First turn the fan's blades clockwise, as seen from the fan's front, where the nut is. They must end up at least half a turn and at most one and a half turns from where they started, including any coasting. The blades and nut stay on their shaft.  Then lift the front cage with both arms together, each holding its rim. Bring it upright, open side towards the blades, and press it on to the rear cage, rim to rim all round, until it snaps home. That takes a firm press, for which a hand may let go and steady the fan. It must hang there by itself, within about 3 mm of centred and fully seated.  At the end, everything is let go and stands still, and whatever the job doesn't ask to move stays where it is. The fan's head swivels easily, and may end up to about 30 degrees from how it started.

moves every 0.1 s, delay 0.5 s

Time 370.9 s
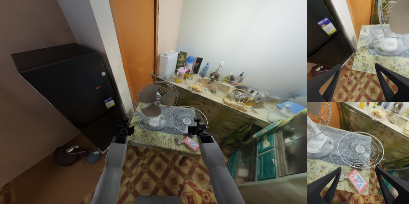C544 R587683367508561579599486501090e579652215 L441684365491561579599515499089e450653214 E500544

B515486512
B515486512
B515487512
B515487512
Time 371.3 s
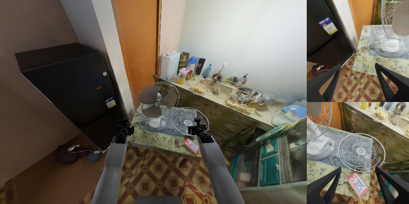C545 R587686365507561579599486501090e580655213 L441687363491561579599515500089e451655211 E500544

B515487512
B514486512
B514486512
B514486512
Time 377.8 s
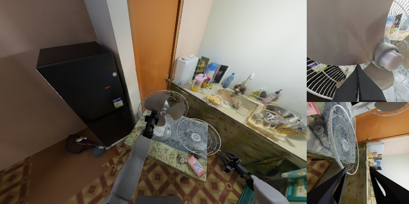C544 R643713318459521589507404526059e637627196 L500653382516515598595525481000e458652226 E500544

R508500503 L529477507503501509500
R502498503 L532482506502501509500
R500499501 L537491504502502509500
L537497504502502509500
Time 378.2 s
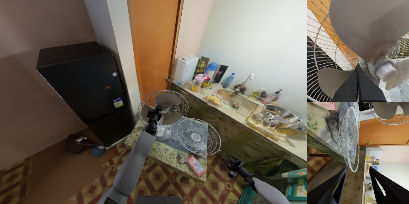C544 R649719313452522585494403522059e638628202 L509642384516515598590538479000e457651233 E500544

L536501503501501509500
L534507502501501509500
L533512501502501509500
L531517501502501509500
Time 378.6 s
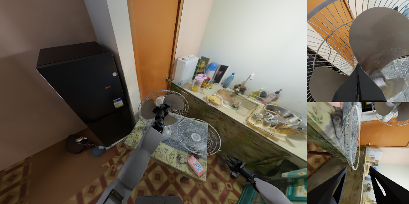C544 R650719314452522585493403521059e638628205 L520636386516513598585549480000e460650239 E500544

L526524499501501509500
L523528499501502509500
L520529499501502510500
L513532498501501510500
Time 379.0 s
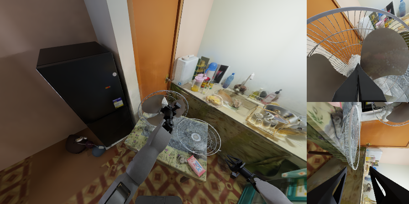C544 R651719314452522585493403521059e638628205 L534639386516513598577561480000e465648243 E500544

L507533497502501509500
L504533496502501509500
L497535496501502511500e490499505
L492534496502502512500e485499505
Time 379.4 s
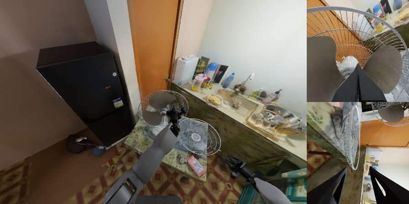C544 R651719314452522585493403521059e638628205 L544652385516514598566572479000e468647246 E500544

L488523499502501509500
L482522501502500510500
L482522498502501513500
L484518498502502515500
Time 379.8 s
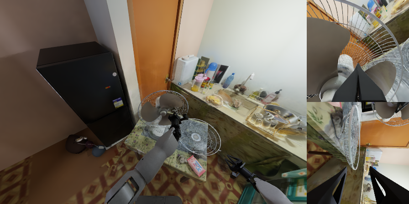C544 R651719314452522585493403521059e638628205 L547665382517514598555581479000e467647247 E500544

L483515499502502515500
Re496503499 L486508501503502514500
Re496504499 L490503502503501514500
L495499492502501512500
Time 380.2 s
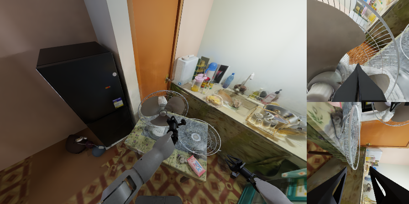C544 R651719314452522585493403521059e638628205 L542674381516514598541589481000e462647248 E500544

R496504498 L499496481502501510500
R498503499 L503497470502503506500
L504505464500505502500
L503512461499505501500
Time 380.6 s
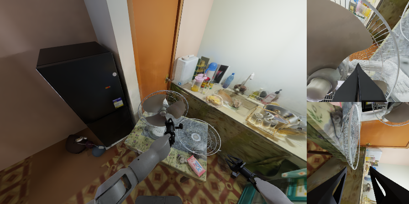C544 R652718315453522585491402520059e638628205 L537678380516514598523596483000e456646249 E500544

L500510475e493506479
L502511477500505501500e493505481
L506512472500507501500
L511514465500510501500
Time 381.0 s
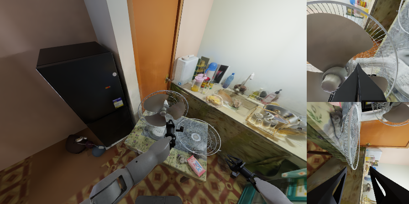C544 R650719314452522585492402521059e637629205 L539676371518512598514598485000e450646247 E500544

L509521472500513502500
L509529478500516503500
L503521490500511503500
L503520497500511503500
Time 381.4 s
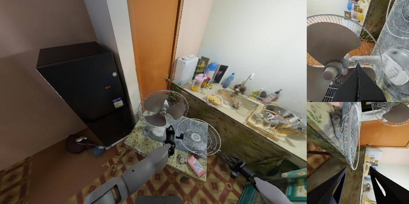C544 R651719314452522585492402521059e637629205 L540681360525513596511598483000e445648240 E500544

L510522498501516503500
L512528498501518503500
L510532499501518504500
L510534501501517504500
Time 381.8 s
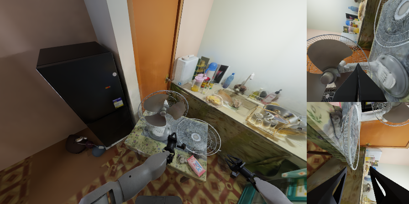C544 R651719314452522585492402521059e637629205 L545692349545516588504598480000e440647239 E500544

L510532503501515503500
L511523503501511501500
L510519503500506501500
L507517503
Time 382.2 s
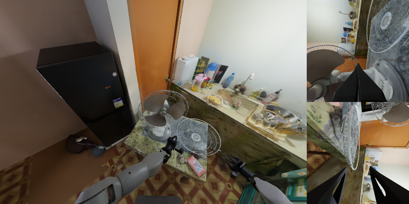C544 R651719314452522585492402521059e637629205 L550704346565517574495598481000e440646245 E500544

L507515501500502500500
L506514500
L504511501
L503508502
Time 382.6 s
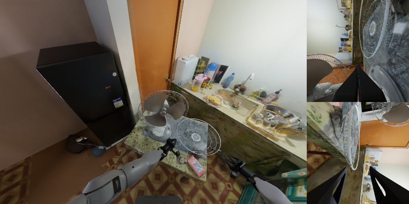C544 R651719314452522585492402521059e637629205 L552714348574519565491598482000e445645250 E500544

L504506501501502500500
L504506501
L503506502
L503506502
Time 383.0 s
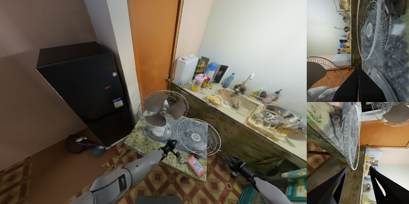C544 R651719314452522585492402521059e637629205 L554719348574519564490598482000e450645251 E500544

L503504500
L503501499
L502499500
hold
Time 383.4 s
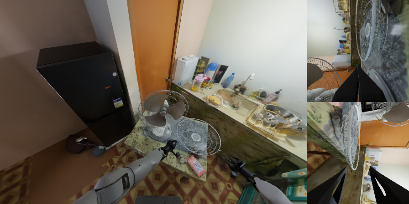C544 R651719314452522585492402521059e637629205 L554722348575518563490598483000e453645252 E500544

hold
L502499500
L502499500
hold
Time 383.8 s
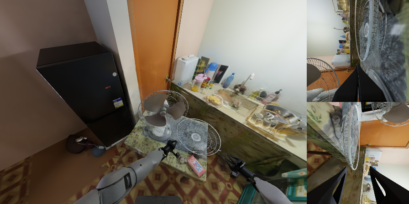C544 R651719314452522585492402521059e637629205 L555723348575518563490598483000e455645253 E500544

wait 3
R497509507 L505511505499500500540
R493519513500500499500 L511522511499501499540
R489522521 L518526514499500499540
R486521525501501499500 L525523515499500499530e579492518
R492510520 L520515511499500499517e556495513
R494510515 L521514512500501499506e547503512
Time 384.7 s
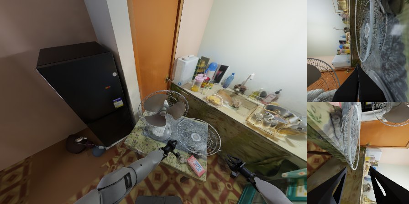C544 R651720314452523585492403521059e635630207 L555725349576518563491598483009e460644254 E500544

R496512514 L519511515
R495513514 L517508519
R496510509 L508507515
R497508507 L505509508
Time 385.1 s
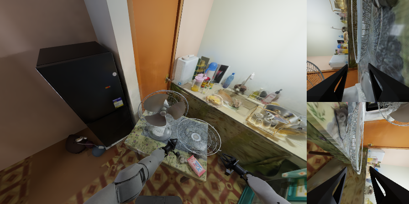C544 R645728322452523585491403522059e631636215 L560734352576519562491598481059e479642259 E500544

R498505509 L506507507e499513501
R497504509 L512504505e493515501
R498504508 L508503505
R499504506 L502509503
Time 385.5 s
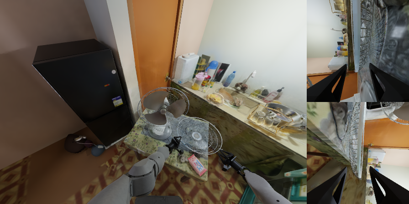C544 R645726324454523586492403522059e631636212 L568731357578518560491598483059e490638263 E500544

R499503506 L504508503
R500502507 L504506504
R501503504e503504500 L504504502e501505501
R502501502e503501500 L506499502e493506501
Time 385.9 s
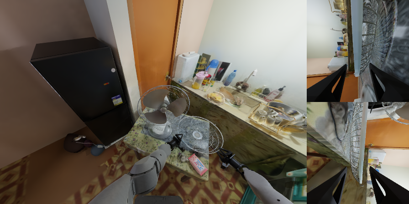C544 R646723327453523585492403522059e634635211 L574726359578517560492598483059e495636263 E500544

R503500501e503500500 L503498501e491505501
R502499501e502499500 L493505502e495502501
R502499501e501499500 L494504502e496501501
Re501500500 L496501503e497501502
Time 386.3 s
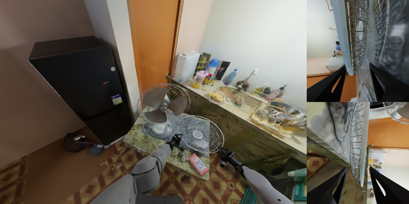C544 R639722336453523585492403522059e630635218 L569727366577519561491598482059e491636269 E500544

Re501500500 L498502501e497500501
Re500500500 L500502498e498500501
Re500500500 Le498500502
Re500500501 L502499500e499499502
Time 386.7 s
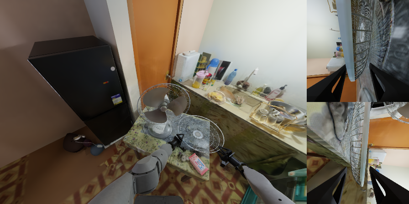C544 R640721336453523585491403521059e630635218 L570726366577517561492598482059e490636269 E500544

R499502502 L502504499
R499502502 L500502504
R499501501 L504497503
R500501501 L507496500
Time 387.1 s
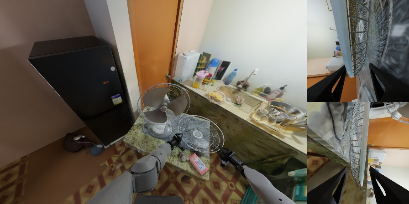C544 R640721336453523585491403521059e630635218 L570725366577517561492598482059e490636270 E500544

L502499500
hold
L498501501e501499500
L497502501e504498499
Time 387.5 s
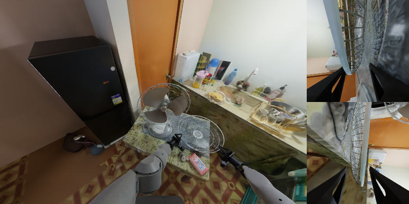C544 R640721336453524585491403522059e630635218 L568727366577519562491598482059e492635269 E500544

hold
L505498499
L504498499
hold
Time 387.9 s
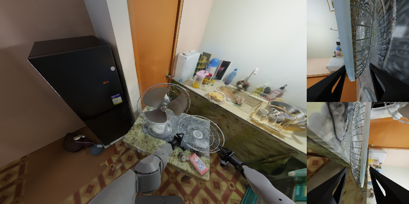C544 R639721336453523585491403522059e630635218 L568726367577518562491598482059e492635270 E500544

hold
hold
R500501500500500500460 L500501500499500500460
R500501500500500500460 L500501500499500500460
